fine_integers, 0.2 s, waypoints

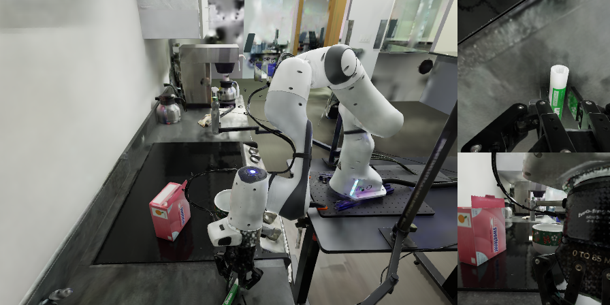R 509 447 13, 12 21 -97, -87 50 0, 24. Camera 533 835 670, -2 -86 -50, -100 2 0
50912,44666,1252,-14594,25329,1795,2406

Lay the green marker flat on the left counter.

51000,44655,1253,-14618,25390,1875,4157
